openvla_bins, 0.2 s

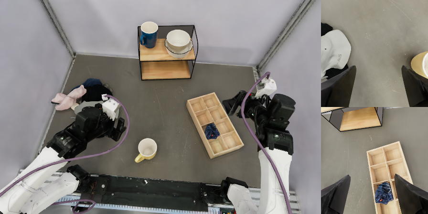R 281 -21 737, -27 -61 74, 93 3 37, 76. L -181 65 797, 45 -32 83, 83 48 -27, 78. Camera 921, 2 -48 -88

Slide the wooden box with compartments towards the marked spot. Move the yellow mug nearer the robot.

124 135 160 92 140 109 172 143 140 129 105 115 129 183
